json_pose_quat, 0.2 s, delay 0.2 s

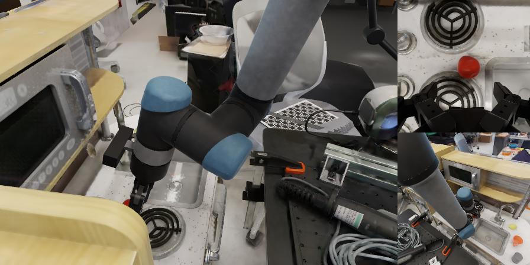R 605 -52 63, 28 2 -96, 7 -100 0, 85. Camera 394 322 558, 17 -78 -60, -98 -21 0
{"arm": {"position": [0.605, -0.052, 0.063], "rotation": [0.004, -0.989, -0.033, -0.142], "gripper": 0.085}}

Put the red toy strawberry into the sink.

{"arm": {"position": [0.609, -0.055, 0.058], "rotation": [0.004, -0.989, -0.038, -0.142]}}
